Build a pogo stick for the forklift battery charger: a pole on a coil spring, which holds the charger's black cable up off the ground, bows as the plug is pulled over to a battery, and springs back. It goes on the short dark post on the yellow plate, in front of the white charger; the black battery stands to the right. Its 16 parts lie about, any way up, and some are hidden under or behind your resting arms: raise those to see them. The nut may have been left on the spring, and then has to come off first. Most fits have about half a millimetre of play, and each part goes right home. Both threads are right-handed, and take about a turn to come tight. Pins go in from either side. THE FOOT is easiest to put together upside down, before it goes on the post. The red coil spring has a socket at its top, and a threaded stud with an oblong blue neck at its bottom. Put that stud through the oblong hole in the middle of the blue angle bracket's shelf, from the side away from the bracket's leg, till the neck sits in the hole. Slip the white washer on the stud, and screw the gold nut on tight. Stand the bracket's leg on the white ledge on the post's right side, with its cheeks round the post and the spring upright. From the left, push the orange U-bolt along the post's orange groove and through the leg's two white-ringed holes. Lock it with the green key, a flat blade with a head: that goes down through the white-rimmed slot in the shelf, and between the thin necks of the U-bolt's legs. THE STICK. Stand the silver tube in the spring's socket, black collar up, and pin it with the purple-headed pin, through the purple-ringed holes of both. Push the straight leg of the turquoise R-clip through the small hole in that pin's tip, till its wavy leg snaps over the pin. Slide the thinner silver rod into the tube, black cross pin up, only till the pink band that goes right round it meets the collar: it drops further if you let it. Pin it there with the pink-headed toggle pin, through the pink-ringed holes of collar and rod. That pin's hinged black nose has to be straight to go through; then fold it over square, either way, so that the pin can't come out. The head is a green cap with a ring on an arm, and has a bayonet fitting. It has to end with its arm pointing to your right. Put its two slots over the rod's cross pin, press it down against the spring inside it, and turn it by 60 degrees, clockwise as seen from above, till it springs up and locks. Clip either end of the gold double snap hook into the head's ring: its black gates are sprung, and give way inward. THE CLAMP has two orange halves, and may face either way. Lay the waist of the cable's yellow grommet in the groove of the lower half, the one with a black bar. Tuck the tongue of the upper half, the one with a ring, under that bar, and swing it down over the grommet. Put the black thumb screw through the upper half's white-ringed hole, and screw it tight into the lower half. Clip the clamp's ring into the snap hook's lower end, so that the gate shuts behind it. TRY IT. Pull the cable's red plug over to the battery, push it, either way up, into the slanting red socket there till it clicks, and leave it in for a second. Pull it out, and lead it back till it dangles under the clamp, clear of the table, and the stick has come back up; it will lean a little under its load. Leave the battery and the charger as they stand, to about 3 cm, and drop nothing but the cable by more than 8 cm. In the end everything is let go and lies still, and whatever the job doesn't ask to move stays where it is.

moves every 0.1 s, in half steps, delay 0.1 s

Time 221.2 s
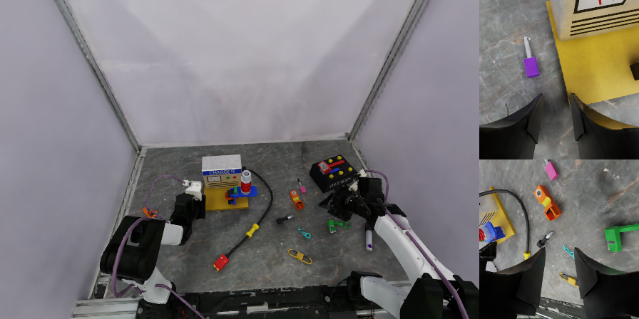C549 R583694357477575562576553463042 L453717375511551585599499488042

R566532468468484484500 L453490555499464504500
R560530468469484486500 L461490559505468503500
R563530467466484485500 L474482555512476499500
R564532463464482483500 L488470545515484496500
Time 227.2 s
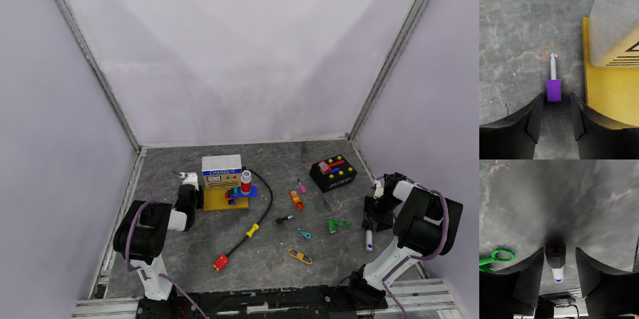C549 R632721347503600507593500463046 L446720386493551586600501507042

R502504506 L494518508495494497500
R501502504 L493518504496494499500
L493518498494496500500
L496518493494496500500
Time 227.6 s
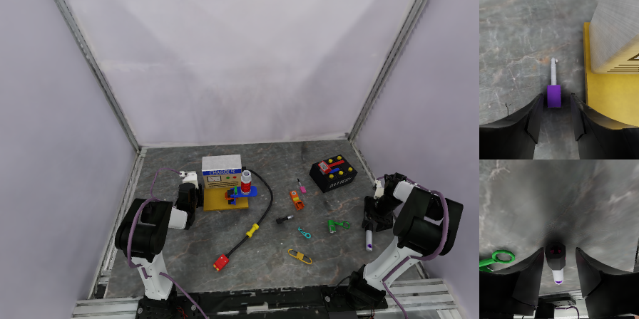C549 R632722348503600509593501463046 L446720389492550586600500509042

L495518491492498500500
L497516488492498502500
L497516488492500502500
L497516488492500502500
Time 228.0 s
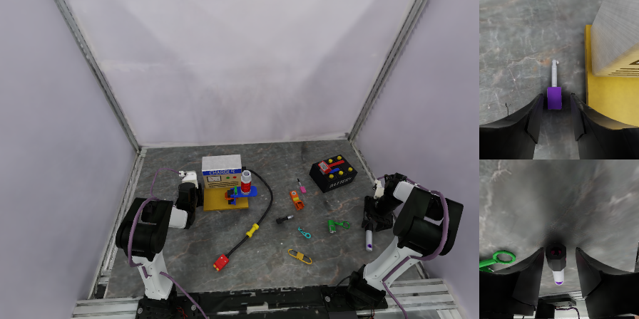C549 R632722348502600509593501463046 L446720389492550586599499510042

L499516488492500502500
R496502495 L496518487492500502500
R491502492 L496520485492500502500
R488504489 L496520485492500502500
R492500494 L495522483492500502500
R495496497 L495522483492500502500
R495496497 L495522483492500502500
